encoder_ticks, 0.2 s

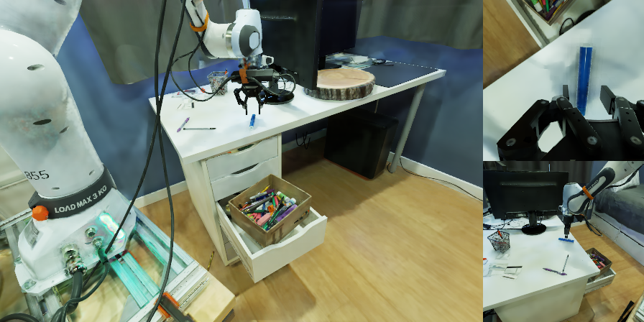R joints -3 38 12 -103 -12 140 -18, 640 98 55, -1 1 -100, -58 82 1, 48. Camera -33 -487 432, 58 59 -57, 66 -74 -9
2016,2481,2186,873,1914,3645,1838,48

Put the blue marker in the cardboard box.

2030,2522,2176,891,1907,3671,1858,47
